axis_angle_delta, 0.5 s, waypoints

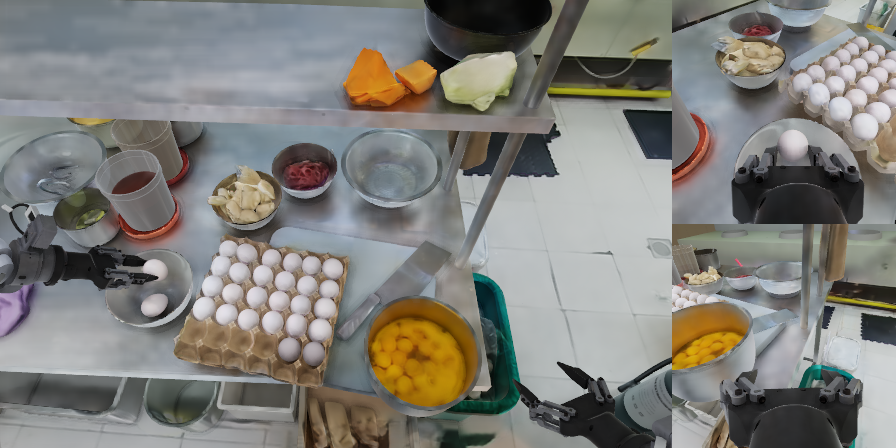R 298 -444 146, 76 34 -56, 38 -92 -3, 89. L 480 294 98, 37 -59 -72, -79 -60 8, 42. Camera 58 -122 882, 58 4 -81, 6 -100 0

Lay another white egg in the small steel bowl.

right position: 0.0 0.0 0.0; rotation: -0.55 0.83 -0.11 0.1; gripper: 8.9
left position: 1.1 -0.5 -5.7; rotation: -0.85 -0.52 0.12 0.4; gripper: 3.3
